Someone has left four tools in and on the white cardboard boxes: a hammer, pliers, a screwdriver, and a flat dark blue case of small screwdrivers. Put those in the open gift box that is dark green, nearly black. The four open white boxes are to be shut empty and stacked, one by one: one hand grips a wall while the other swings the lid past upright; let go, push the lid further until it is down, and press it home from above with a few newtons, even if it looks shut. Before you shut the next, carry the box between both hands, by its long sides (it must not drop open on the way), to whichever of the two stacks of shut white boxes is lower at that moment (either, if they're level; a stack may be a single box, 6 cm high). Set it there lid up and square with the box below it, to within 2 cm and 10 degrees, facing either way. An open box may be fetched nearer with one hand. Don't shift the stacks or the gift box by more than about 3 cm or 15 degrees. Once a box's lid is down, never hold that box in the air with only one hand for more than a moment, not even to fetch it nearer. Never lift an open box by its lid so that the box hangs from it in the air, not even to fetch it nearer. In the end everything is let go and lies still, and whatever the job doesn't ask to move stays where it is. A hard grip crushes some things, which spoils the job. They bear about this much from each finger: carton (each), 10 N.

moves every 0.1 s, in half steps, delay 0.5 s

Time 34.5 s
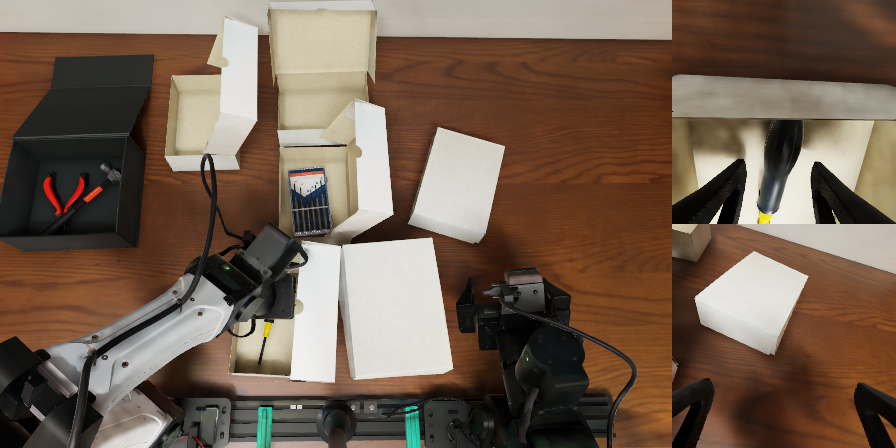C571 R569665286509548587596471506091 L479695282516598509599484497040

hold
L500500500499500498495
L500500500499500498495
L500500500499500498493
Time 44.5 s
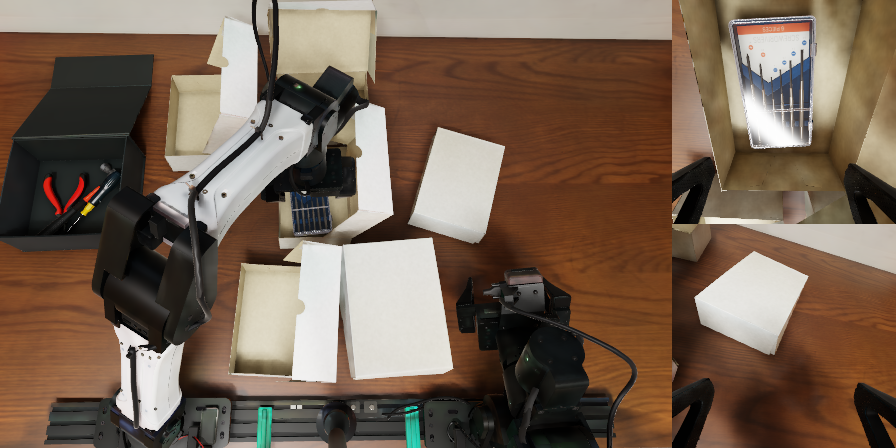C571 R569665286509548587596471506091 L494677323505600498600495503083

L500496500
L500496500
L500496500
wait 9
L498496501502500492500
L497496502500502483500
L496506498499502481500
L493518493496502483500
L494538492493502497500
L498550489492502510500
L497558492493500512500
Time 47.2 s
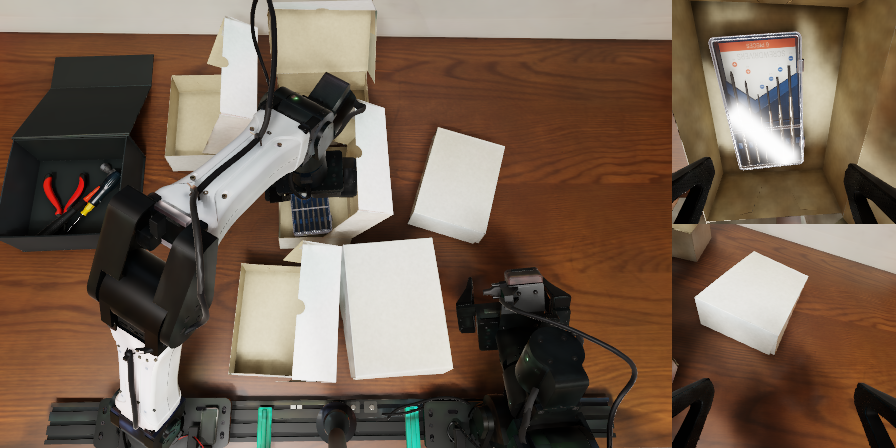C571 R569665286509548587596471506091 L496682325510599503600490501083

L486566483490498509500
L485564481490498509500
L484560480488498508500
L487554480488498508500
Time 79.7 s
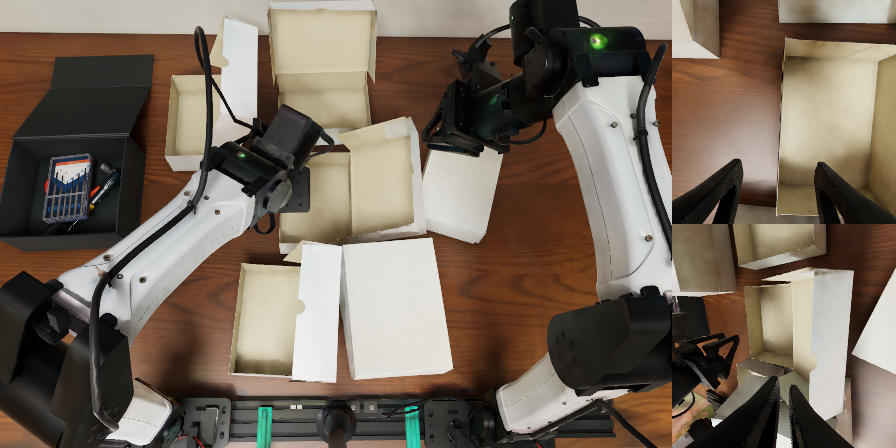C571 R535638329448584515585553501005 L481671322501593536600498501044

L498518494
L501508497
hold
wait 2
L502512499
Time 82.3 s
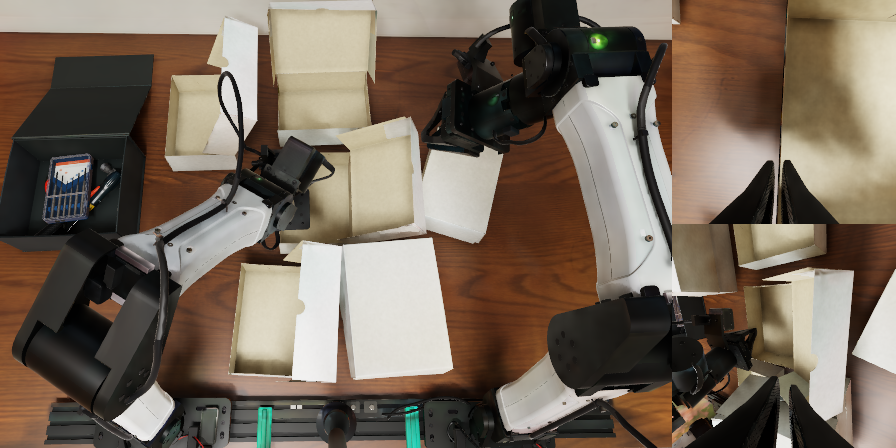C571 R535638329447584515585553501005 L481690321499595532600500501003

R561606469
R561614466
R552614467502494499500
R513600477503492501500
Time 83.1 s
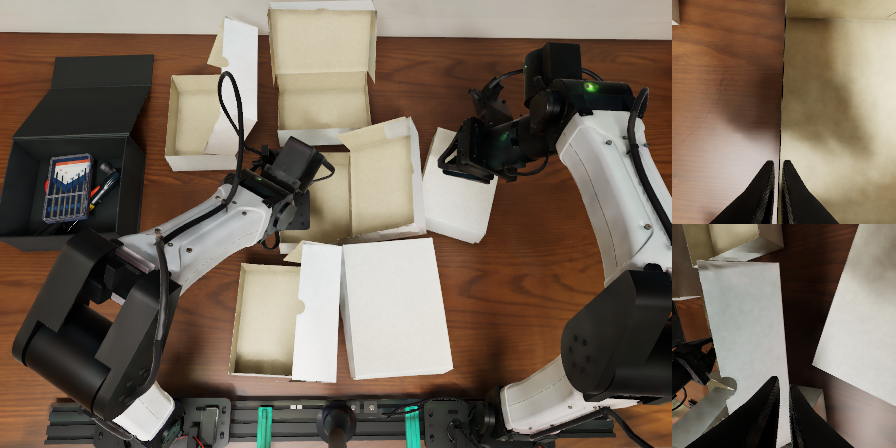C571 R548662328448584516585553497005 L481690321499595532600501500003

R442478486490500500500
R449460489494502499500
R447442497
R442434500
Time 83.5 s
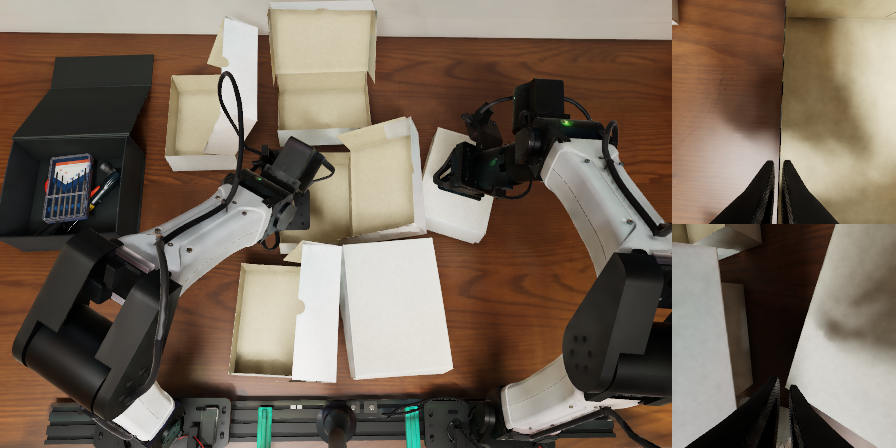C571 R545671328448583519585553502005 L481690321500595532600500500003

R438430501
R434436499
R431444498
R430456497502504496500
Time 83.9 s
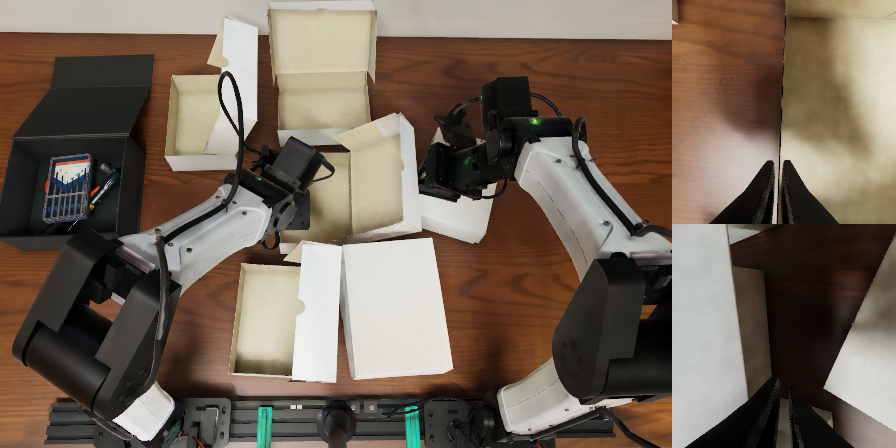C571 R536670326447583514584554500005 L481690321500595532600500500003

R428462498501506497500
R440474497501506497500
R448484499501506497500
R469492501499506496500 L500498500500500500540
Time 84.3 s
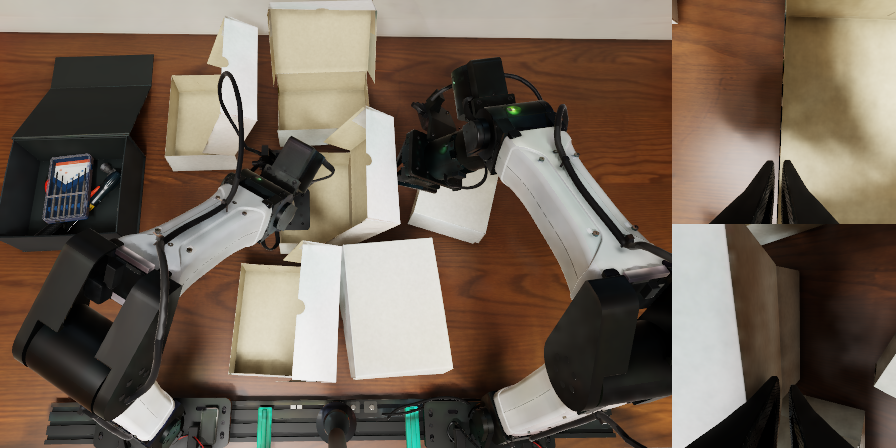C571 R526662326446583514584554501005 L481690321500595532600500500003

R482494505502504496500 L500498500500500500540
R491496508 L500492500499500498527
R493500504 L498486501499500496508
R493498504 L496456501500500486500
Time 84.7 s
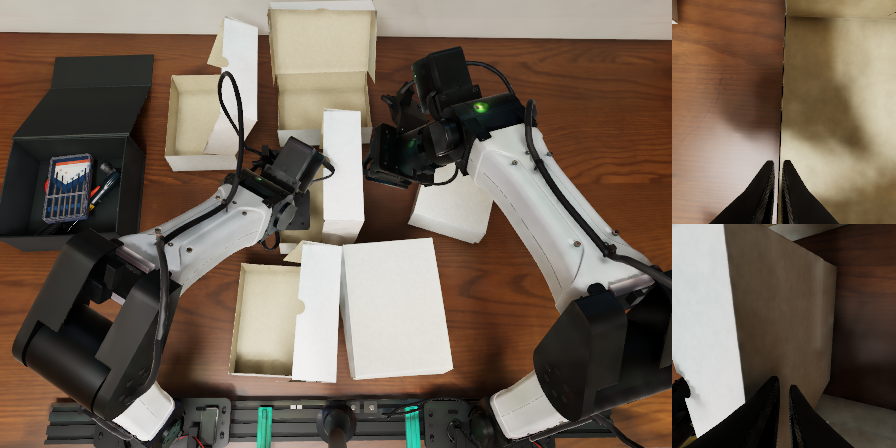C571 R514658325446583514584554501005 L481690321500595532600500500003

R493500504 L493428500500500476500
R493498504 L490406507506500469500
R495500503 L496396512509500467500
L481424508513500465500
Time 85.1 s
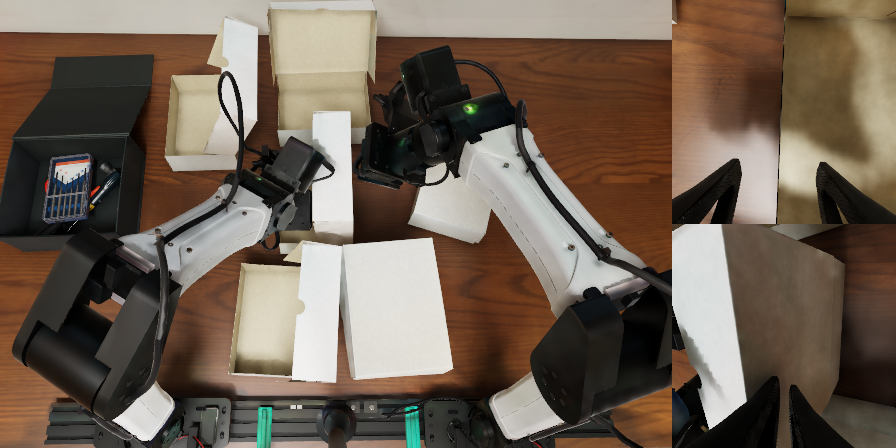C571 R512657325447583514584554499005 L481690321500595532600500500048

R498504501 L468448510516500463500
R496504501 L452466508520498458460
R493504500 L449476503520498455460
R473508499 L470482506519500456479
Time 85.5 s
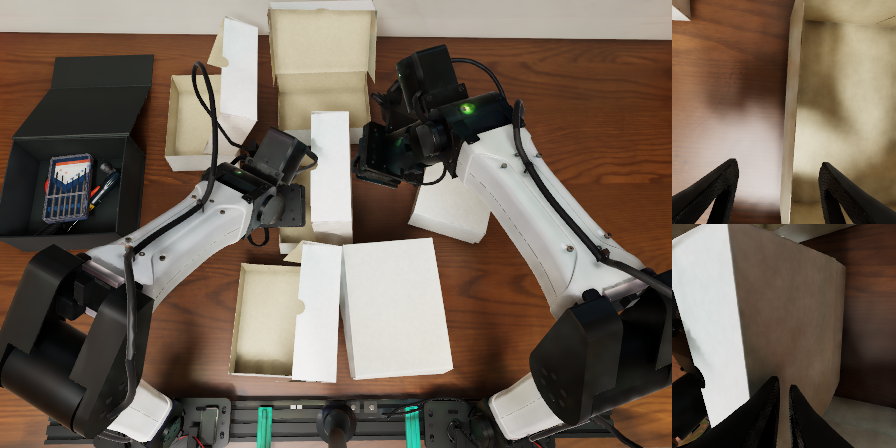C571 R511656326448584516585553500005 L479684320508595530600491501050

R458514499498500497500 L491484508517502457500
R445528496493498490500 L510498508514504464500
R441538499492500484500 L512512504511504471500
R444558499492500477500 L513536498505502479500
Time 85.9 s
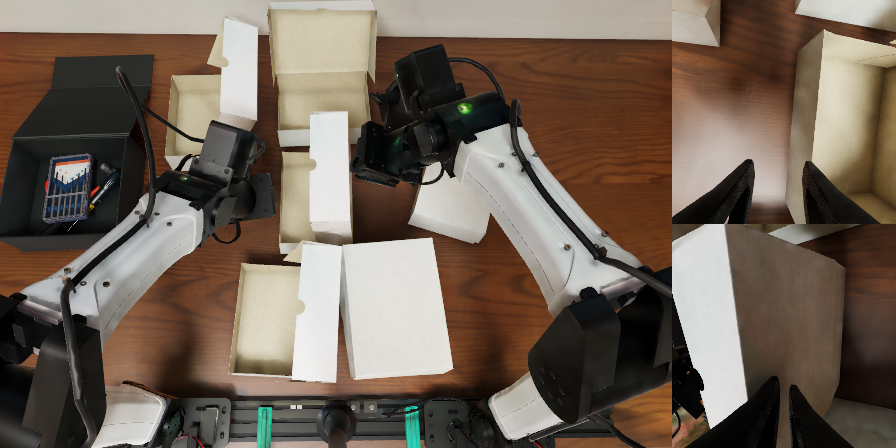C571 R511657326448584516585553500005 L470679323526588540595469505010

R449574496488500472500 L513560494498502487500
R468586495488500472500 L509560489493500493500
R482590498489502473500 L506544491494500494500
R500572500495504482500 L505516497
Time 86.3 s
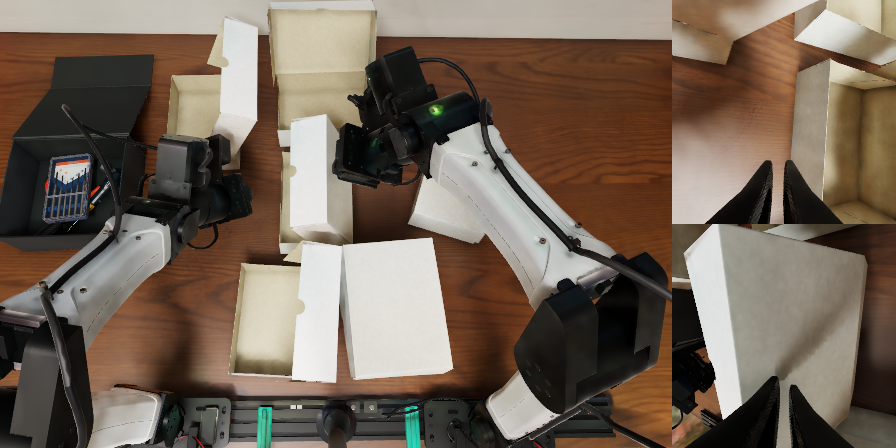C571 R503659326450585514586551502005 L468680326540578548589454502006

R507554503498504489500 L506504498
R510536500501502494500 L506498498
R513540491496502493500 L504498499
R516544484493502493500 L504498499
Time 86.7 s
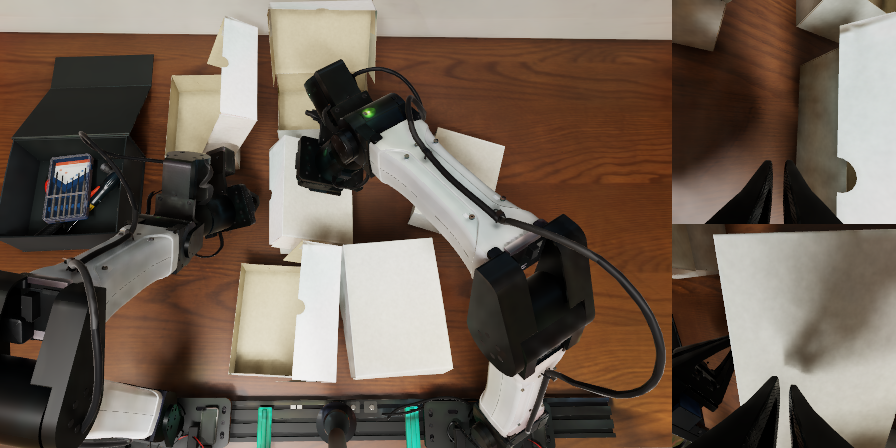C571 R492671325460591508592540502005 L470689325545575549586449500006

R515540483493500493500 L504498499
R515534480493500493500
R514528481492500496500
R512526482492500496500
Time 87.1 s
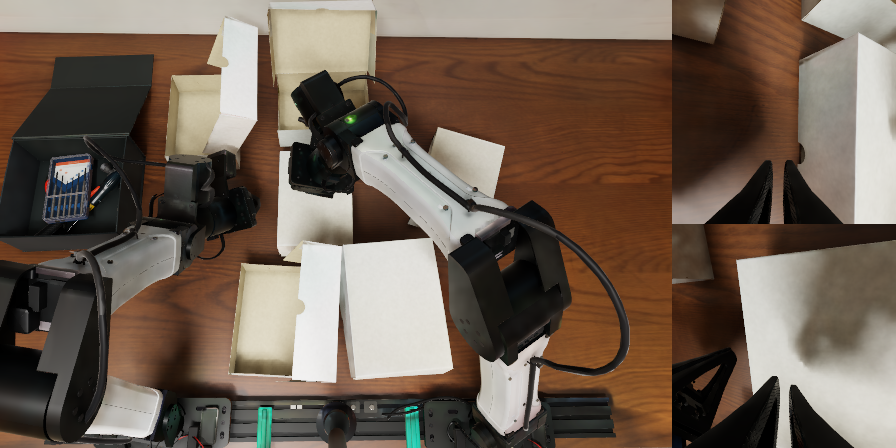C571 R491678328464593510593536502005 L470690325545575549586448501006

R512524482492500496500
R512524482492500496500
R512524482492500496500
R510520486495500496500
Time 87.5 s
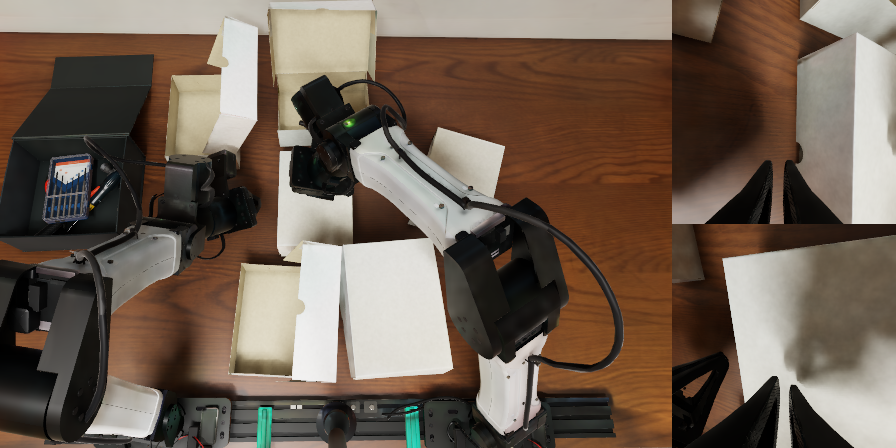C571 R491680328464593509593536502005 L471690325546574549585447501006

R506512491
R504506495
R504506495
R507492496
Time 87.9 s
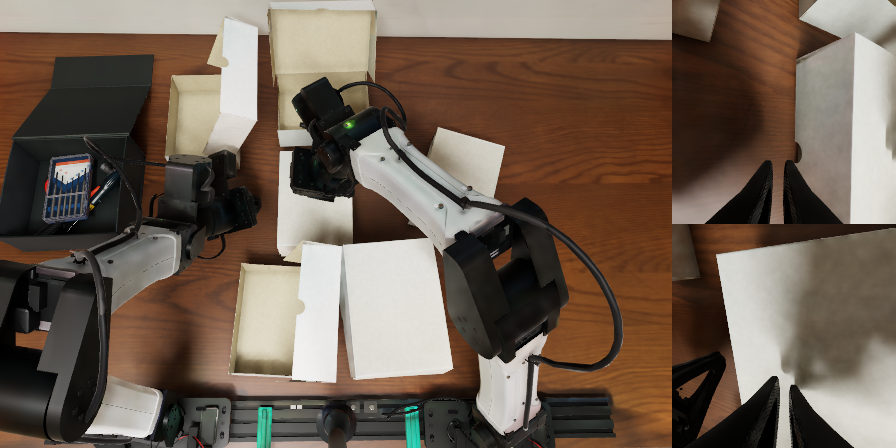C571 R492681327465593508594535501005 L471690325546574549585447501006

R509476499497500499500
R543466500496498508500
R573454504494496516500
R614454505494492526500
R640454507495490532500
R615474502499486534500 L500500500
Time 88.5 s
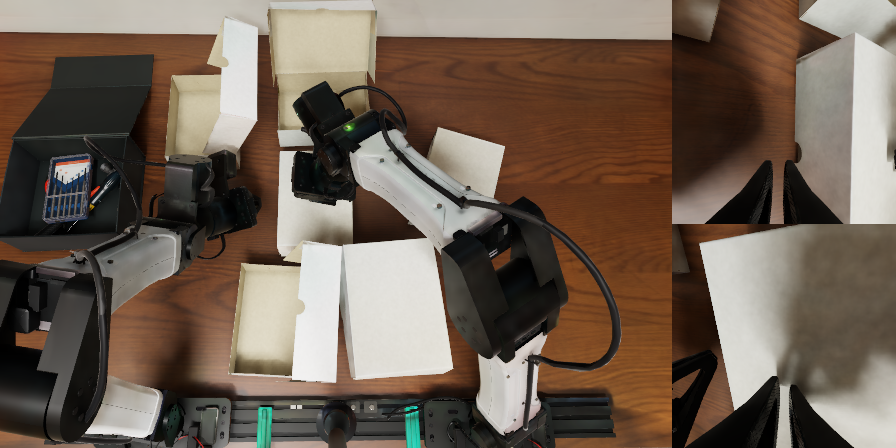C571 R493682326466594507594534501005 L471690325546574549585447501006

R582494500502482532500 L502500499500498500500
R531522496507480524500 L507500496
R497542499511482519500 L510500493498494501500
R477540498506488513500 L518500495
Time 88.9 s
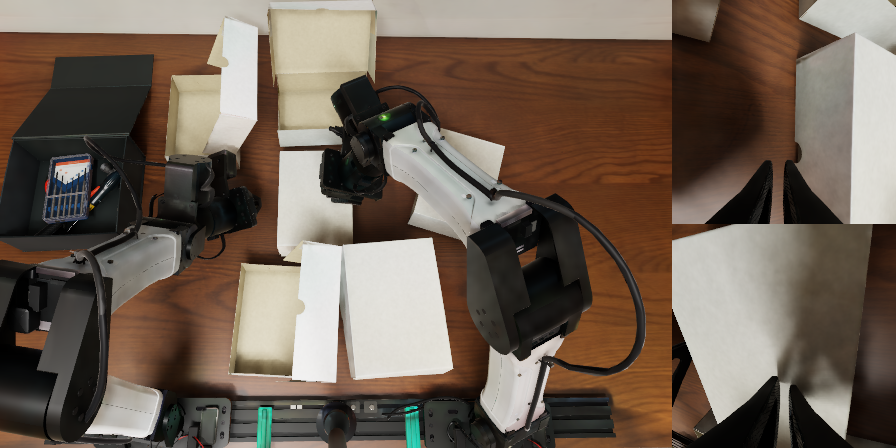C571 R506682326461592500592539495004 L471690325546574549585447501006

R473532492500492507500 L523498499
R466508496502494506500 L526496502
R457494498502496506500 L528496503
R463490496500498507500 L522498504
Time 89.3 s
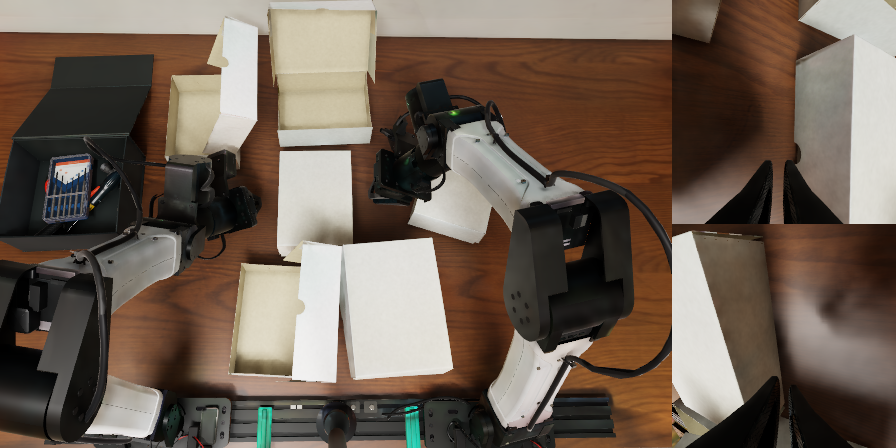C571 R520687327450587499587550499004 L471690325546574549584446502006

R471492500 L517498508
R482492502 L508496509
R487492502 L504496509
R488490503 L502494511
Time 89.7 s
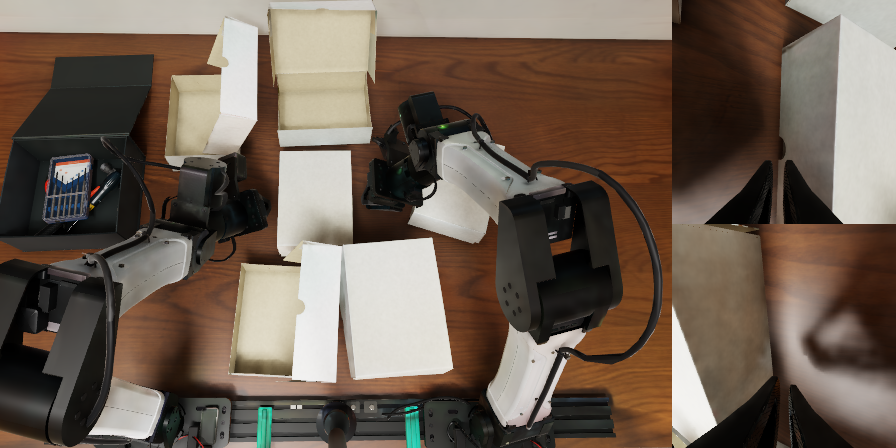C571 R518692326450586497586550501004 L476690324547574548584446502006

R488490503 L501494512
R488490503 L502494511
R491490504 L502492511
R493492504 L502492511
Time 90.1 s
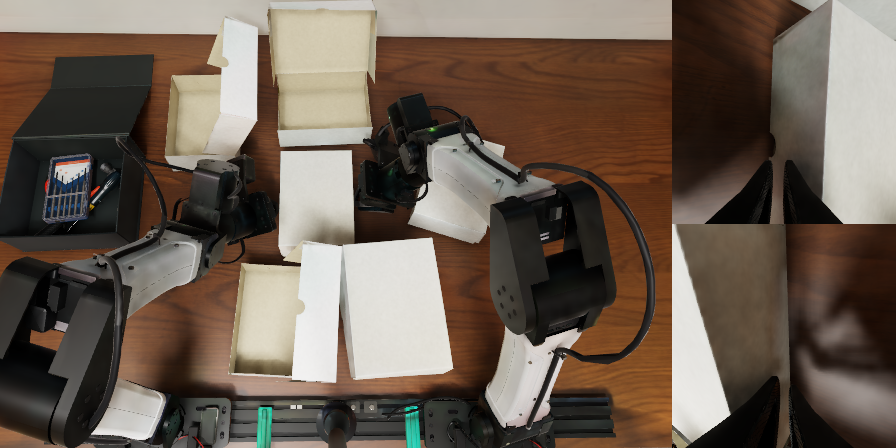C571 R515692325449586497586551501004 L478691323546575548584446503005

R496492505 L502490511
R496492505 L502490511
R496494505 L504492509
R497494507 L503494505
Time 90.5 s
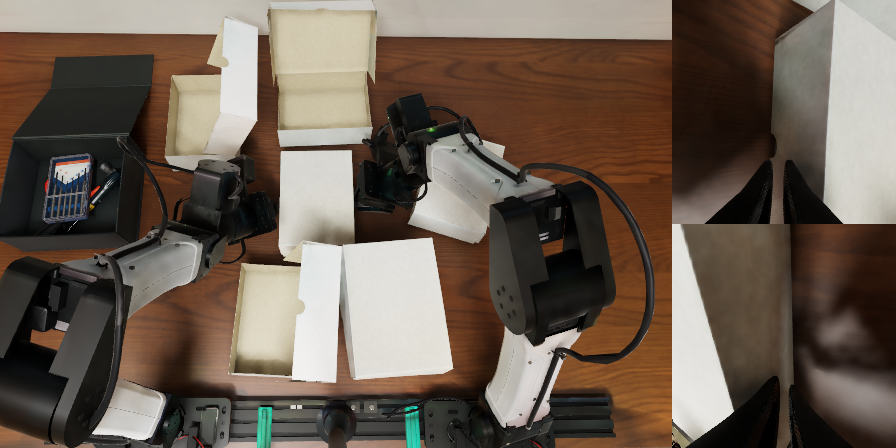C571 R514691325448586497586552501004 L478691323545575548585447503005

R497494507 L504496502
R499494506 L504498499
R499496503 L504498499
L505498497
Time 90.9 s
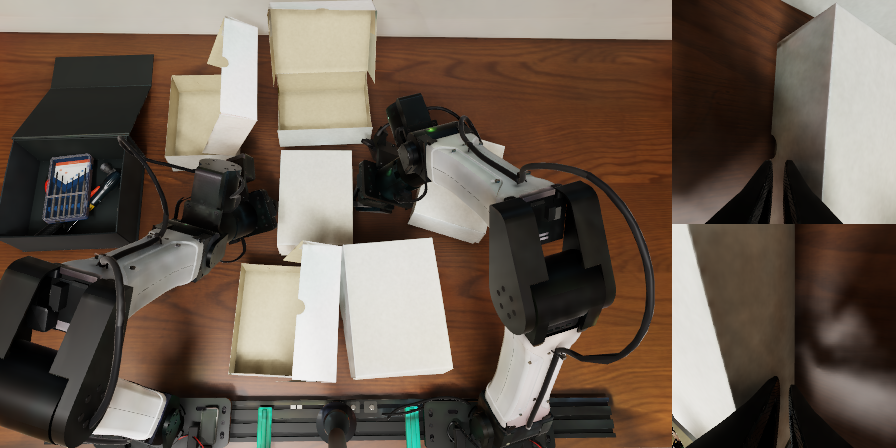C571 R514691325448585496585552501004 L478691324544575550585448504005

L505498497
L503498498
L505498497
L505498497
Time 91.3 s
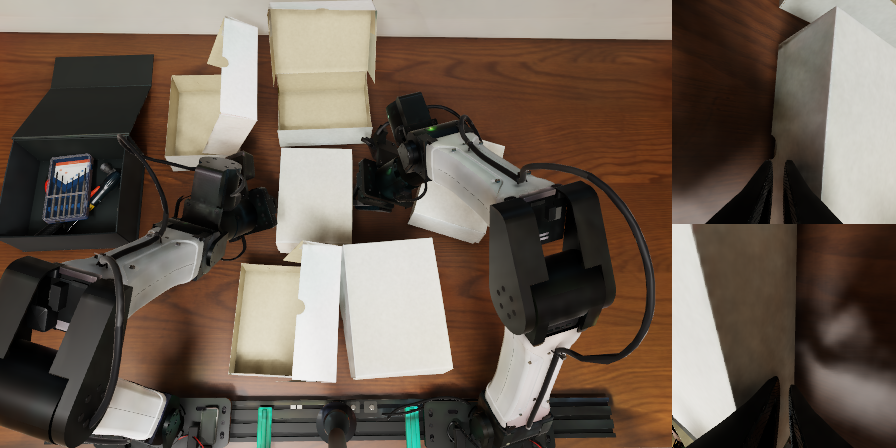C571 R514691326447585497585553501004 L478690325543575550585448504005

L505498497
L503498498
L503498498
L504498499
L504498499
L504498499
R497484499 L503482501
R497468499 L503466501
R497434499 L505430504
R497404499 L505394511509500499500
R512382511507502500500 L521374527513502498500
R526370521511504502500 L536372539515504497500
R554388533512510504500 L565396550512508497500
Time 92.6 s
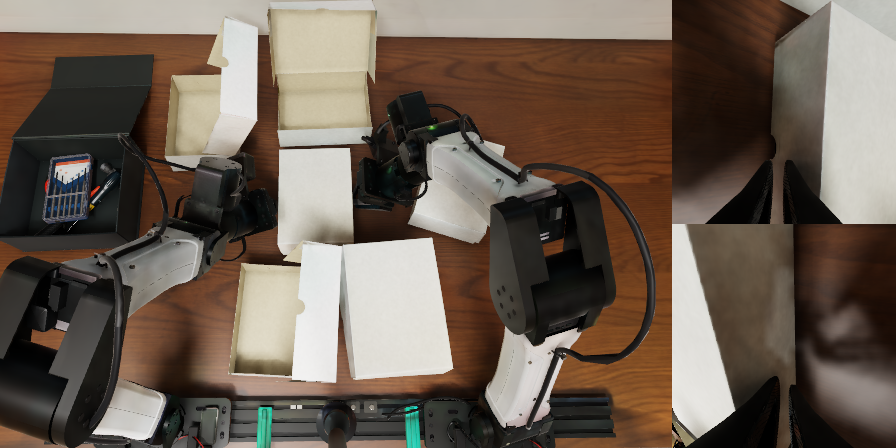C571 R514690326447585497585553501004 L478691324544576548585448505005

R576412538512512504500 L585418554509512499500
R596436539509512503500 L606448561504514499500
R606446539508512504500 L615478562499516503500
R610456534509512503500 L620496556498516504500
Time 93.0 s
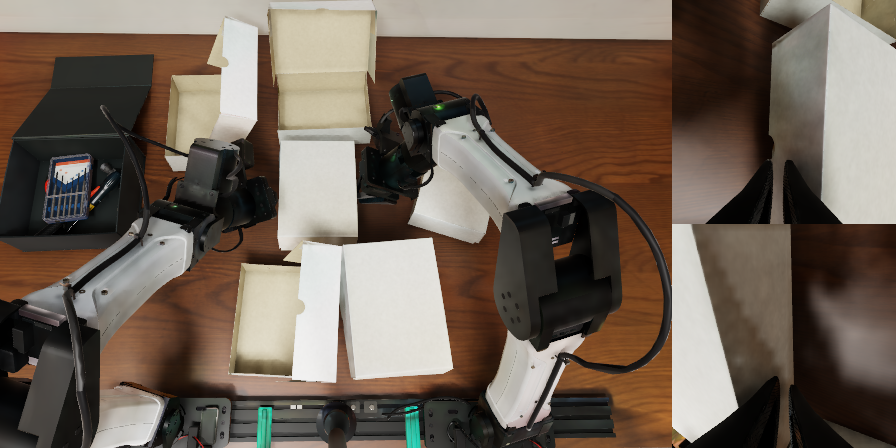C571 R515679326449586493586551497004 L480678324544577545585448504005

R612472526508512504500 L622498548498516504500
R613488506503512505500 L627500535499516503500
R615496495501512504500 L629500524501516502500
R615500480499512506500 L629506509501516504500
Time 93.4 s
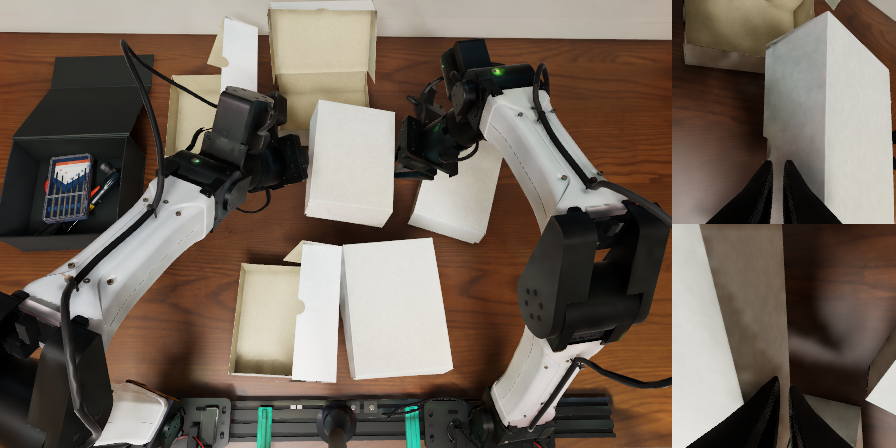C571 R533666333449586502586550489004 L498662336551573545584446493005

R614502472501512504500 L629510502501514504500
R597512468501508504500 L613522496501512504500
R577522465499506506500 L594534492501508504500
R541536465497502507500 L559548494499504506500
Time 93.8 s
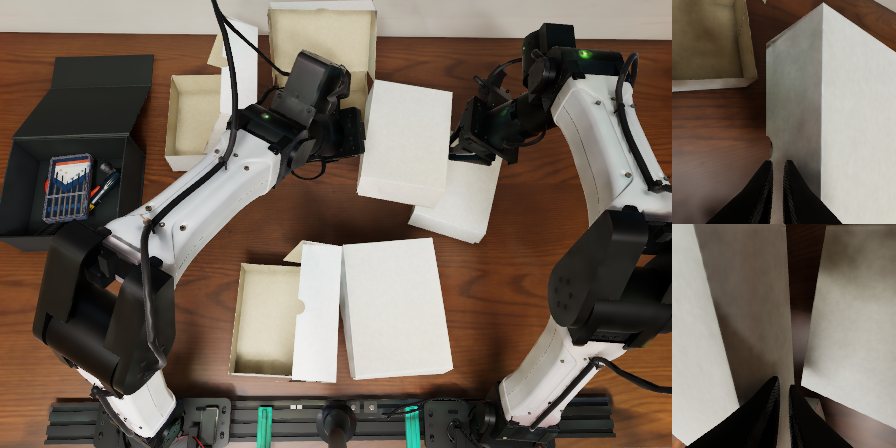C571 R555662337450586511584551480004 L520660342556574538582446483005

R518548466496498508500 L535556498499500506500
R498544475496496508500 L515554504502498506500
R489536481497496507500 L506546508503496505500
R484526484496496508500 L499538503502496506500
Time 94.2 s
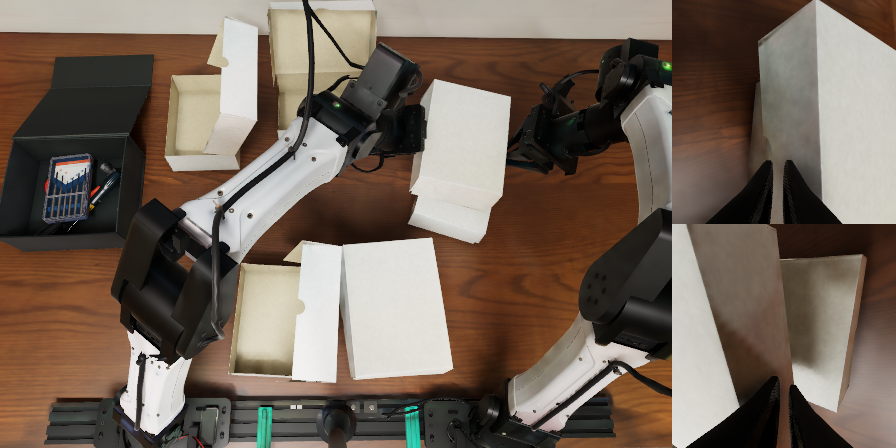C571 R574662335452586517582551474004 L539659342560573532580446475005

R484520484496498508500 L496542498498496508500
R485514486496498508500 L494544494496496508500
R484514484494498506500 L496544493496496508500
R485514486494498506500 L496544493497496509500
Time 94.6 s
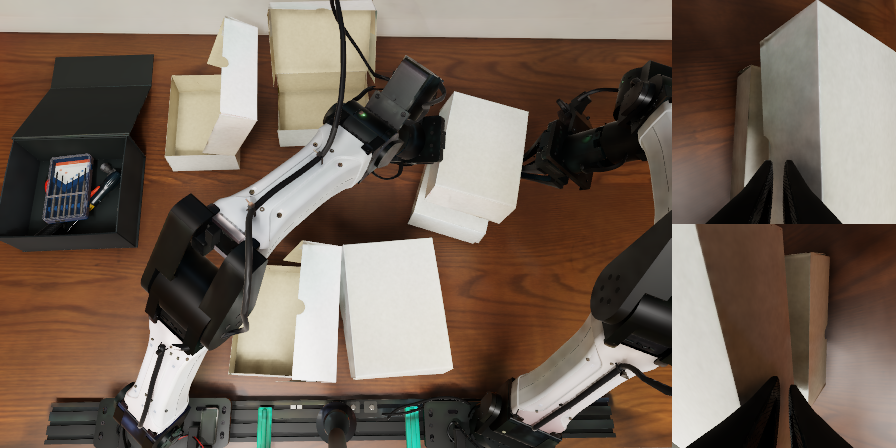C571 R580667332452586518582551472004 L546664341561573530579445473005

R485514486494498506500 L496544493497498509500
R488510489497498507500 L496542493496498508500
R488504493 L497532495496498505500
R491500497 L499516496
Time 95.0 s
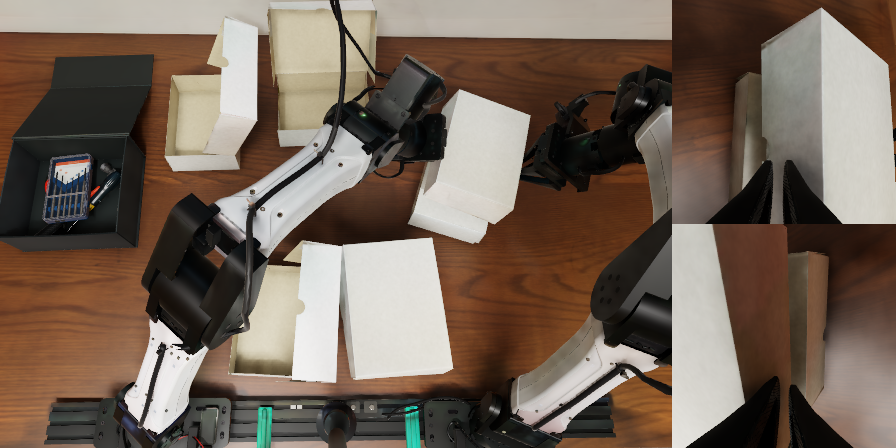C571 R580669332452586518582551473004 L546664342562572532579445472005

R494498502
R496498501 L505492497
L505490497
L505492497
